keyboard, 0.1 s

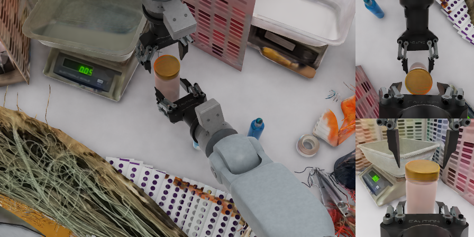R -24 888 510, -44 42 79, 87 0 49, 55. L -26 803 511, 1 100 0, -89 0 -45, 74. Camera 952, 0 90 43, 100 0 0

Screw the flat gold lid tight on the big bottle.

R> x14 L> s2 q5
